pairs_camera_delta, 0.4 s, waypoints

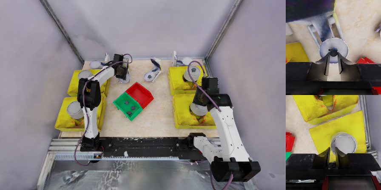R 322 33 740, 19 -10 98, 95 26 -16, 18. L -156 -142 1008, 17 -4 98, 96 23 -16, 25. Camera 857, -3 -49 -87

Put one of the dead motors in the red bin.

R: position x=-13 y=-85 z=-24 rotation rx=+8.0 ry=-0.6 rz=-6.1 grip=+36 | L: position x=+50 y=-7 z=-114 rotation rx=-1.5 ry=+4.4 rz=+2.7 grip=-25
